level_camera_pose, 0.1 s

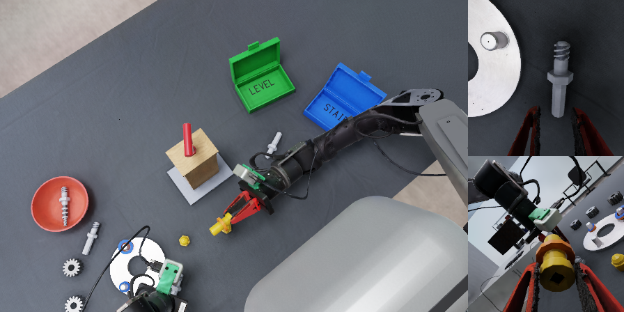R -4 792 85, -78 -11 -62, -50 70 51, 25. L -153 861 -91, 3 100 8, 94 0 -34, 28. Camera 919, 0 96 28, 100 0 0
R499698271422489438450570551025 L462715227503600508594500466028

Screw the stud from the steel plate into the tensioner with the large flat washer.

R499698271422489438450569551006 L463720228502600508594500467026
